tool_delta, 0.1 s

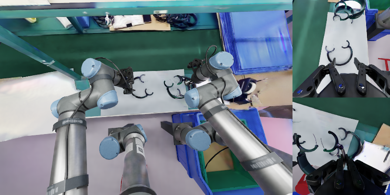R 321 660 216, 0 100 0, 95 0 32, 12. L -70 625 191, 43 90 6, 14 0 -99, 66. Camera 799, 3 98 17, 100 -3 0

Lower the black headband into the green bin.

R443575491500500519489 L467482483515500469522
